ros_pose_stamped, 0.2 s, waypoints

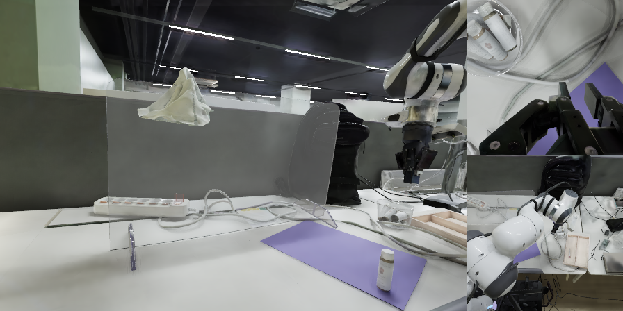R 474 -452 182, -11 18 -98, -90 39 18, 24. Camera 47 317 297, 92 -39 -10, -38 -92 5
pose: {position: {x: 0.4743, y: -0.4516, z: 0.1818}, orientation: {x: -0.543, y: 0.833, z: 0.108, w: 0.002}}
gripper: {position: 0.0244}

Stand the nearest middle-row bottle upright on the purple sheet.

pose: {position: {x: 0.4935, y: -0.4886, z: 0.1642}, orientation: {x: -0.639, y: 0.767, z: 0.053, w: 0.033}}
gripper: {position: 0.0249}
